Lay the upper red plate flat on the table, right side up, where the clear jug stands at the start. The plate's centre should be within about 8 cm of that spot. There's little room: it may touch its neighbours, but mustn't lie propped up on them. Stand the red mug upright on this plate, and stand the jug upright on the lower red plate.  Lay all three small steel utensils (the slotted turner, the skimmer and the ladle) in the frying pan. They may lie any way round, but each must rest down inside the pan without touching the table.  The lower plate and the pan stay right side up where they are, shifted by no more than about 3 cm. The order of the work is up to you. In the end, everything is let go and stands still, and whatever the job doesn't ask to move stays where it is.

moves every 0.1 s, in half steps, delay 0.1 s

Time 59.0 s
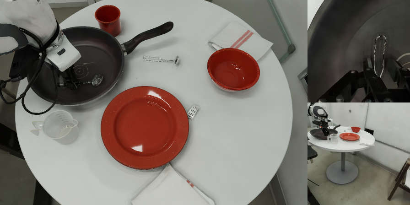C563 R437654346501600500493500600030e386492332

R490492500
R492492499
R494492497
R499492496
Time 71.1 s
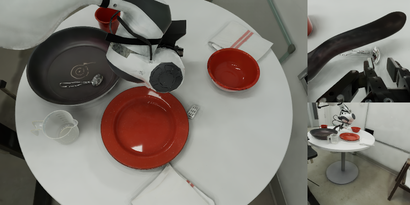C563 R510646380501561579600501498028e405547318

R494504497
R495504495
R495504495
R494502497
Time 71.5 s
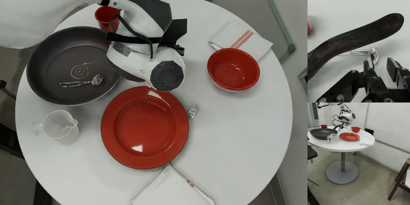C563 R511646380501561579600501498028e405547318

R494502499
R494500501
R496500501
R496500501
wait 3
R498496498
R498496498
R500508512
R499516524
R501518525
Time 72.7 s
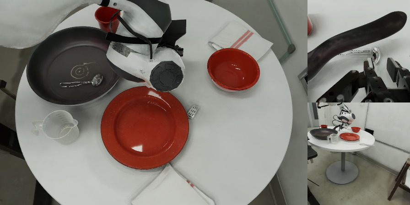C563 R510646380500562579600501499028e405547318

R505524529
R507528528
R512530525
R517530519
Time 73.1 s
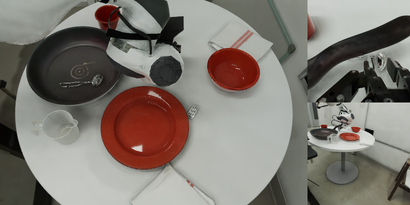C563 R508648384498562579600502501028e405548320

R521526516500506498500
R524524515501506496500
R524524515500506498500
R523524517500506498500
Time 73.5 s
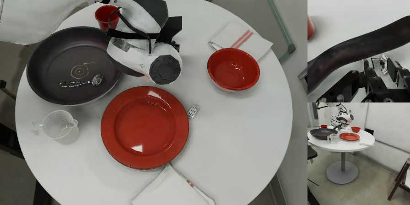C563 R507650387498562579600502502028e405550322

R524522515500506498500
R522520510500506498500
R522516504500506498500
R520514500500506498472
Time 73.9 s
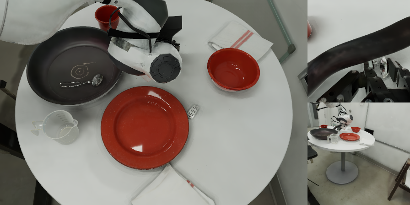C563 R508651389498561579600501502028e405552323

R520512500500506498472
R518512499500506498474
R518510499500506498485
R519504497498504498494
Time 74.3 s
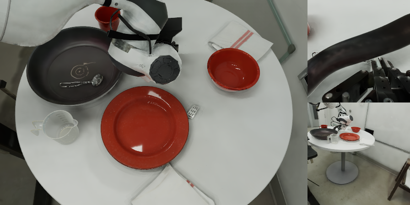C563 R508652389498561579600502501006e405554323

R515504497498504498495
R511504496498502498495
R507504495
R505504495
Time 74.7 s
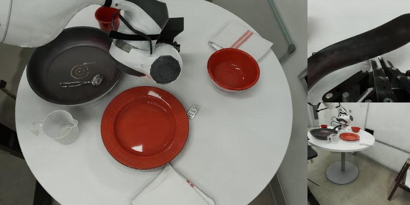C563 R510652389500561579600502499006e404556324

R503504494
R501504494
R501504496
R499504496
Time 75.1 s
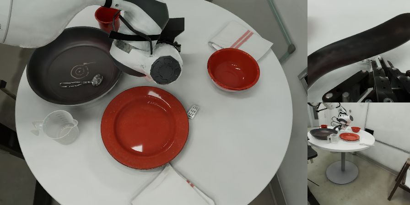C563 R510652389501561579600501498006e404556324

R499504496
R499504496
R499504496
R499504496
R499502496
R499502496
R499502496
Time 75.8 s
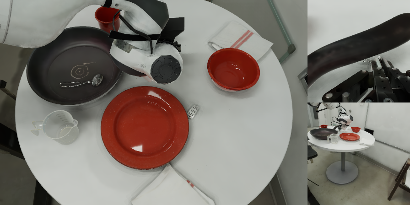C563 R510652389500561579600501499006e404556324

R499502496
R499502496
R499502496
R499502496
R506498481492500500495
R510492467486500499495
R519486443476500499495
R524482425465500500495
R527476411460500498495
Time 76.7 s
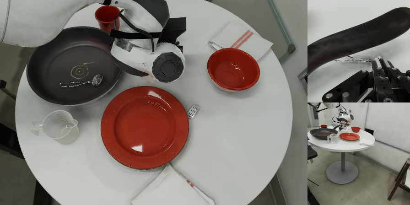C563 R513652385501566575600499499006e404556324

R530470408458498498495
R522468427466498498495
R517454430468496498495
R513442431470494498495
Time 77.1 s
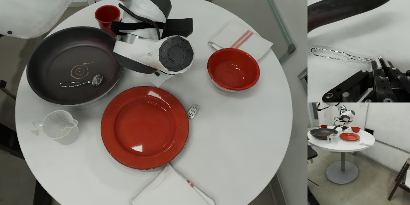C563 R517652371503580560600496500006e405552324

R509440441473494501495
R502408447477490504495
R490382455480484506495
R459362468485476513495
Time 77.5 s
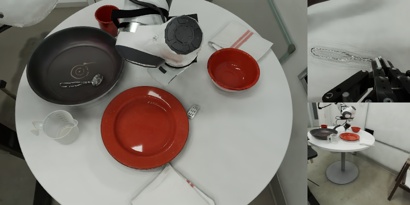C563 R521647361504588547600493505006e405547325

R431350479488470520495
R402376492492468523495
R380406502496470522495
R366434507499470518495
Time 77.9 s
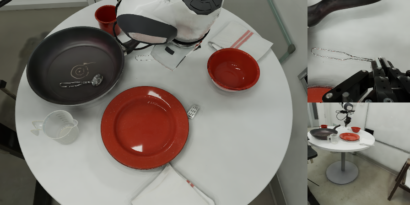C563 R517630358495591541599498517006e405536325

R383456504501476516495
R379464506501476514495
R376468509502476511495
R367470514502474509495
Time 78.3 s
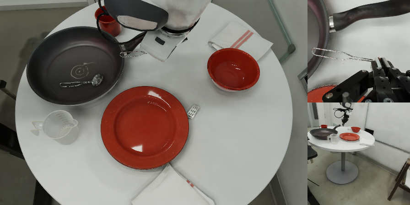C563 R506628360486591538596503527006e403524325

R390470512503480507495
R385470517503480505495
R382474522503480505495
R371478526503476505495
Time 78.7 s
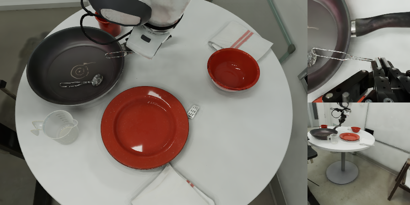C563 R495628362481591536593506536006e400515326

R390476520503482505495
R388478520504480503495
R384480519504480503495
R374484521504476503495
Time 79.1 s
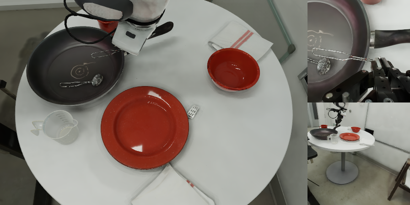C563 R483630365477591534590507543006e397508327

R395480515504482503495
R393484514504482503495
R390488514504480501495
R385494515504478501495
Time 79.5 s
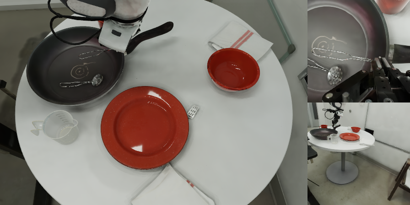C563 R472632368473591532586507551006e394503328

R387510515504480501495
R393522514502482502495
R408522511502486502495
R426524506504490503495
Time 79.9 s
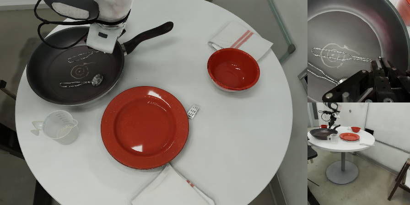C563 R461638371471591530581507558006e392500329

R444522504504492501495
R457522500504494501495
R465518502504496501495
R471516503506496503495
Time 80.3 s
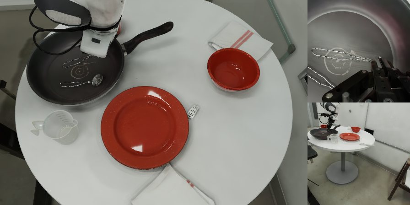C563 R456644371470591528580507560006e393501330

R473512503506496503495
R477508504506498503495
R479504504
R480500506
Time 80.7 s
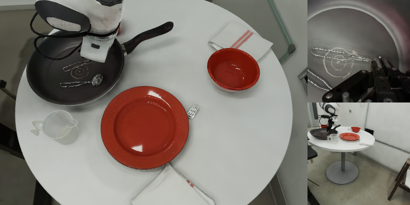C563 R454649371470591528579507560006e394503330

R482500507
R484502507506498503495
R484498507506498503523
R486492508506498503523
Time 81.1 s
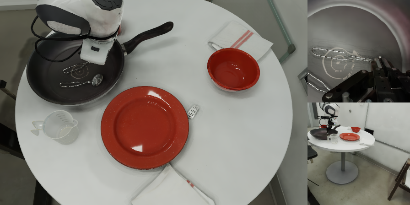C563 R453651370470591528579508560006e395504330

R488488508506498501521
R490484508506498501512
R488484508506498501500
R486484508506498503500
